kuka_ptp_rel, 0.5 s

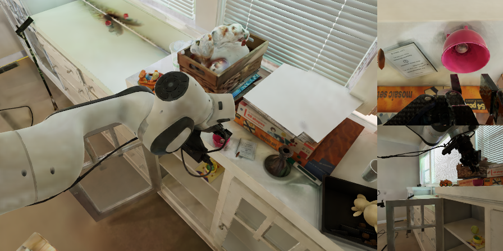R joints 9 0 -26 -113 1 145 -3, 659 -202 475, 51 -15 -85, 25 97 -1, 25. Camera 204 -373 1081, 54 34 -77, 53 -85 0

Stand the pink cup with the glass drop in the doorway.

PTP_REL {A1 -0.13, A2 0.04, A3 0.23, A4 0.04, A5 -0.62, A6 -0.13, A7 0.59}
GRIP(79.9)
